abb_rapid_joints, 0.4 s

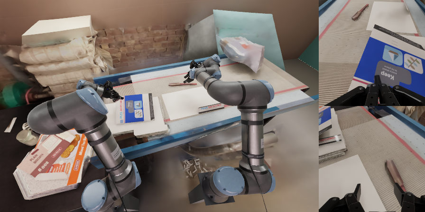R joints -92 -137 -65 -54 131 -69, 821 -289 148, 20 64 -74, 95 -30 0, 67. L joints -65 -117 -96 -67 46 103, 666 265 141, 19 -68 -71, -96 -26 0, 1. Camera -90 3 913, 64 -4 -77, -9 -100 -3
T_ROB_R: MoveAbsJ [-91.9,-137.0,-65.2,-54.0,130.8,-69.4], vmax, fine, tool0;
T_ROB_R: g_MoveTo 67.1;
T_ROB_L: MoveAbsJ [-64.8,-116.6,-96.2,-66.8,45.9,103.5], vmax, fine, tool0;
T_ROB_L: g_MoveTo 0.9;

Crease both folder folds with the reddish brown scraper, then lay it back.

T_ROB_R: MoveAbsJ [-91.8,-161.8,-24.1,-80.5,134.9,-87.9], vmax, fine, tool0;
T_ROB_R: g_MoveTo 64.8;
T_ROB_L: MoveAbsJ [-64.9,-116.9,-96.0,-66.8,46.0,103.8], vmax, fine, tool0;
T_ROB_L: g_MoveTo 0.3;
